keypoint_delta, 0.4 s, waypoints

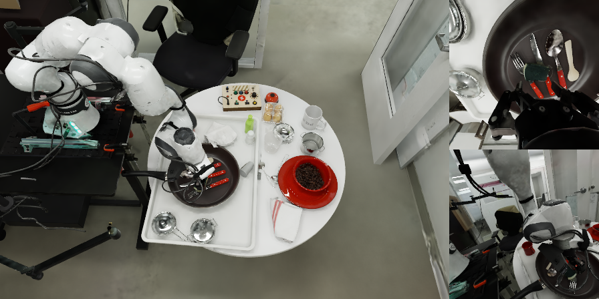R -84 1224 591, 15 99 -2, 10 0 99, 77. Camera 1284, 0 85 52, 100 0 0

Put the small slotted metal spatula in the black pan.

R614441520498501529493500475
